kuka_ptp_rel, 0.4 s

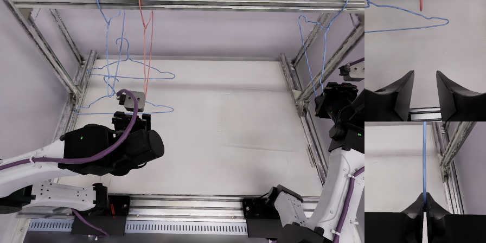R joints -29 52 62 -34 -21 -13, 282 -402 311, 92 -10 -38, -9 -99 6, 4. L joints -78 64 78 -77 -57 -58, 168 141 304, 87 -5 -50, -7 -100 -2, 35. Camera -115 14 853, 49 1 -87, 2 -100 0

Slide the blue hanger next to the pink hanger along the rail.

R: PTP_REL {A1 0.32, A2 -0.92, A3 -3.32, A4 3.11, A5 0.07, A6 0.49}
R: GRIP(0.0)
L: GRIP(36.3)
